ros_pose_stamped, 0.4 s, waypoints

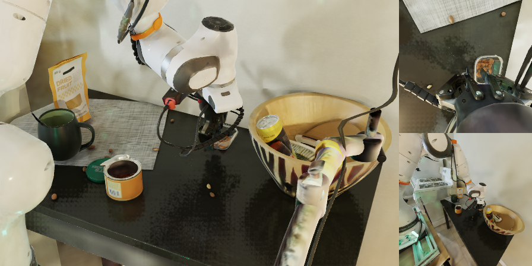R 626 -167 33, 18 7 -98, 97 -15 17, 38. Camera -431 -441 761, 81 24 -54, 28 -96 0
pose: {position: {x: 0.6258, y: -0.1669, z: 0.0329}, orientation: {x: 0.754, y: 0.650, z: 0.091, w: 0.031}}
gripper: {position: 0.0377}

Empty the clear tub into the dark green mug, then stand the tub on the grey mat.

pose: {position: {x: 0.6272, y: -0.1696, z: 0.0338}, orientation: {x: 0.745, y: 0.660, z: 0.096, w: 0.033}}
gripper: {position: 0.0001}
